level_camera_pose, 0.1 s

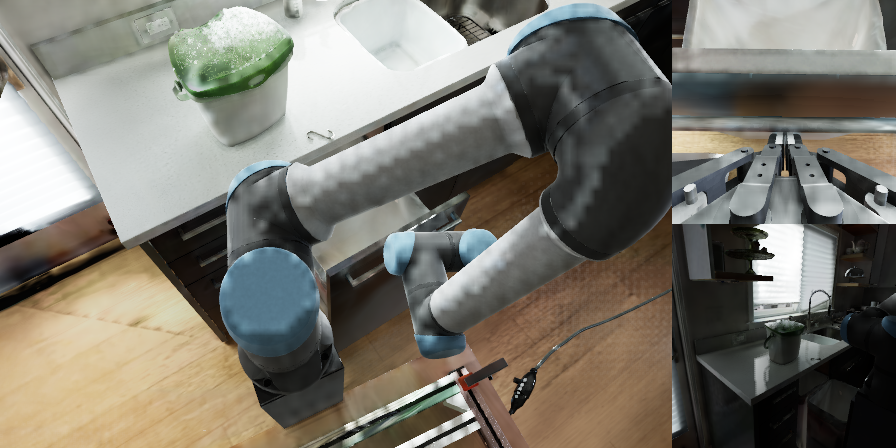R 179 935 460, -25 89 39, 85 0 53, 1. Camera 849, -1 86 51, 100 1 0
R545734365475589539585500553001

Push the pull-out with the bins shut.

R541734370475588539585500553000
